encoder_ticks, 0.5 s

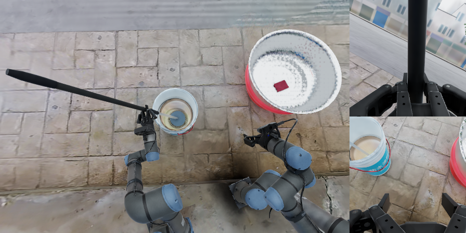R joints -72 -53 -113 -77 81 14, 372 -373 615, 48 -2 -88, 1 -100 2, 88. L joints -92 -127 -106 53 81 -28, 748 110 492, 98 -19 0, -17 -88 45, 26. Camera 399 51 1555, 21 -8 -97, -37 -93 0
1226,1443,768,1175,2969,2208,88,1001,606,843,2646,2973,1733,26

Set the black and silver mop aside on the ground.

1226,1443,768,1175,2969,2208,88,953,633,860,2602,3022,1781,0
